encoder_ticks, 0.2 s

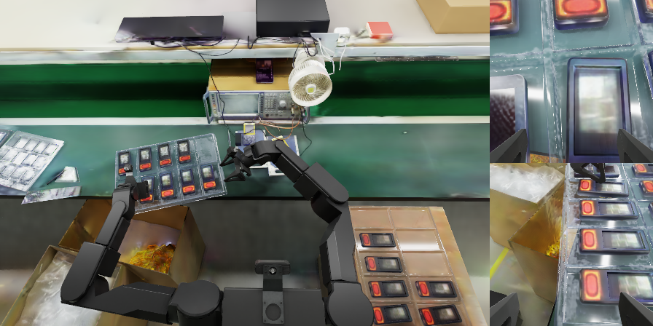R joints -85 2 71 -49 -91 59 49, 489 163 899, -23 85 -48, 96 26 0, 70. L joints 58 -79 -54 94 84 21 -56, 470 521 802, 61 8 -79, 15 -99 2, 63. Camera -123 48 1860, 56 3 -83, 2 -100 -3
1084,2073,2854,1487,1010,2716,2607,70,2710,1145,1428,3120,3004,2291,1410,63

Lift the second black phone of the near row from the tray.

1084,2073,2854,1487,1010,2716,2607,70,2707,1153,1426,3132,2997,2291,1423,64
